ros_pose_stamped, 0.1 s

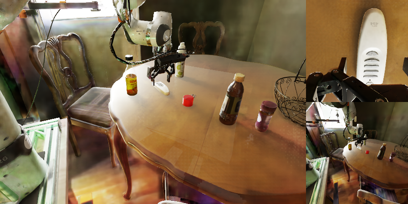R 573 386 36, 0 -1 -100, -100 -9 1, 88. Camera 227 -393 481, 30 78 -55, 93 -36 0
pose: {position: {x: 0.5734, y: 0.3861, z: 0.0362}, orientation: {x: 0.738, y: -0.675, z: 0.001, w: 0.005}}
gripper: {position: 0.0884}

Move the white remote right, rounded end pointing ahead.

pose: {position: {x: 0.5744, y: 0.3856, z: 0.0157}, orientation: {x: 0.733, y: -0.680, z: -0.004, w: 0.002}}
gripper: {position: 0.0883}
